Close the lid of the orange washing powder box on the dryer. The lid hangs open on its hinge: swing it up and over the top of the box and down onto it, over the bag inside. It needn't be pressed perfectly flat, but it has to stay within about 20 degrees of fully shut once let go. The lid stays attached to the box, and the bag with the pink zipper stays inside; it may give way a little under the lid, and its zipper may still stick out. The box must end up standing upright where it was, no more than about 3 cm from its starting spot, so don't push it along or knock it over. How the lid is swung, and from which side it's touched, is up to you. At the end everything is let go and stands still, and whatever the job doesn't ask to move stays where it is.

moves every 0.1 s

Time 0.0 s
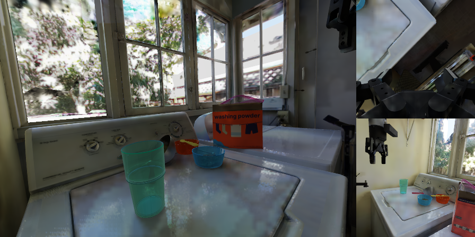C506 R585483313501600503600499491085

R502502508502498501460
R504505516504496503460
R509510533508491505460
R512513543510489507460
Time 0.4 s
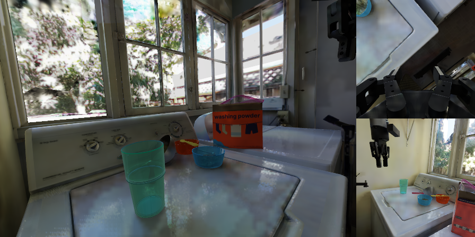C506 R587484321496599510600504498049

R517517557513485509460
R518520563514483510460
R519522568516482511466
R519522567516482511482
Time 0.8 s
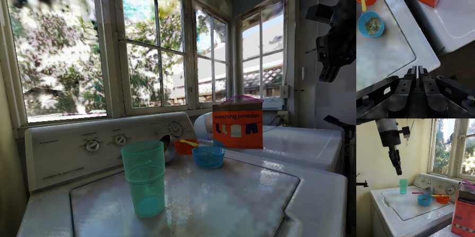C506 R592489341483595524597513518006

R519522567516482511494
R519522567515482511500
R518522567515482511500
R519522566515482511500
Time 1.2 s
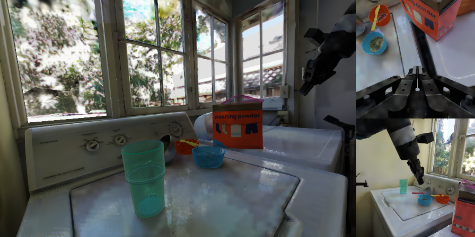C506 R599496366463585537588520543002

R519521566516482511499
R519520567516482511499
R518520567516483511499
R519520568516482511499
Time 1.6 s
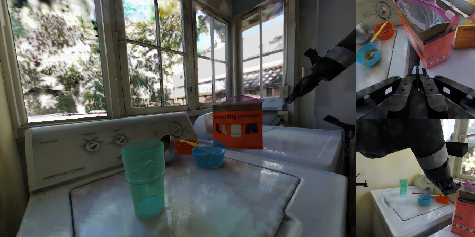C506 R606503390443570543573519566002

R519520567516482511499
R519519567516482511499
R519520566516483511499
R519520567516483511499
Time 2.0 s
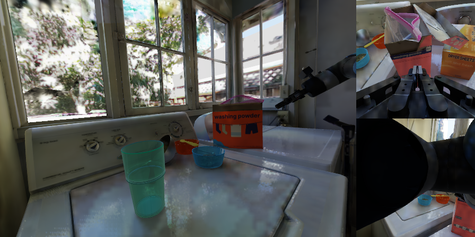C506 R614510418423550540551511585002

R518519560514484510499
R515517553513486509499
R511513537509490507499
R508510528507493505499
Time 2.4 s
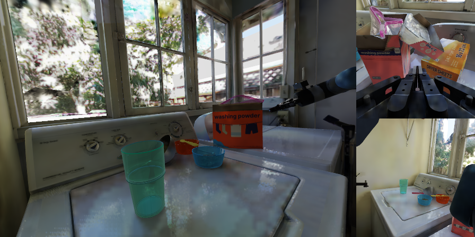C506 R619515436413536533536501593002

R505506512502496502499
R503505505
R500503499
R500503500
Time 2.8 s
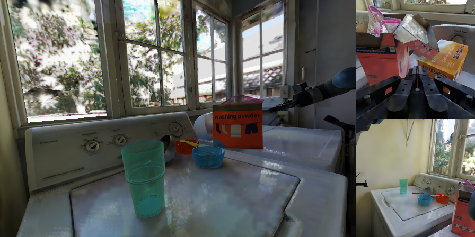C506 R620515438412535531533500594002

R500503499
R500502499
hold
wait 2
R493504499500503500499
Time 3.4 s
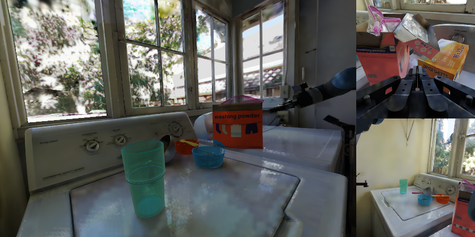C506 R620516438412534532534500594002

R485508497500505500499
R473510497500508500499
R467508499500509500499
R466505504500507500499
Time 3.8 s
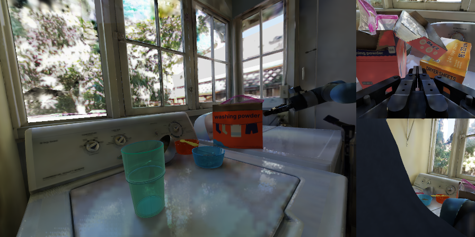C506 R611519438415535540543500590002

R468504508500504501499
R478497514
R486492517
R496483520
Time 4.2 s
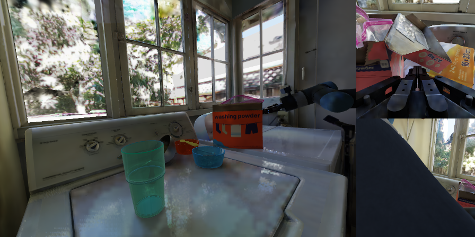C506 R604518443416534542545500589002

R500480519
R503472517
R504468515
R502461508
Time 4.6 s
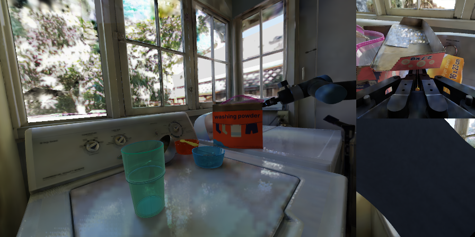C506 R606509449416534542545501589002

R500457502
R496455491
R493456485
R488462475500500498499
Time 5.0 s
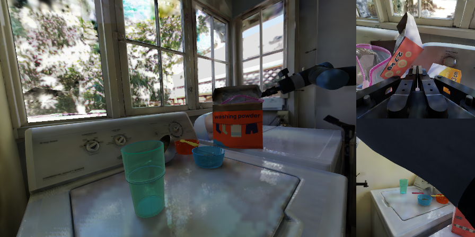C506 R604495446416534542545501589002

R484468471
R479479466499499496499
R477486465499499496499
R475495464499500495499
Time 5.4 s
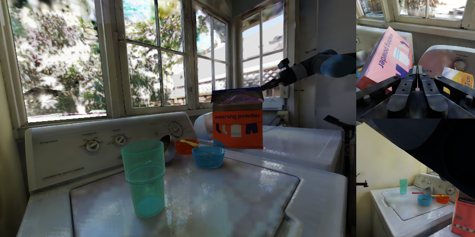C506 R597489434417538540544501590002

R475499465499500496499
R477507470499500496499
R480512475499500497499
R487516483
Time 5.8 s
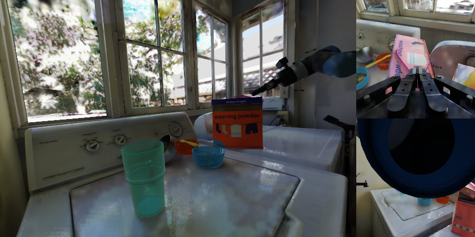C506 R590493424419543540545501590002

R491515488500500498499
R495513493
R496513494
R497512496
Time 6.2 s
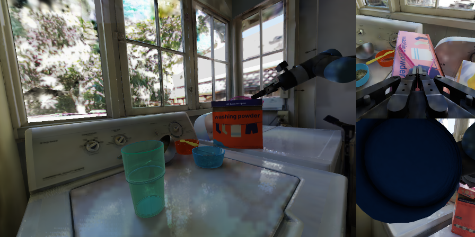C506 R588497422419543540545499590002

R498514497
R498510498
R498507498
R499505498
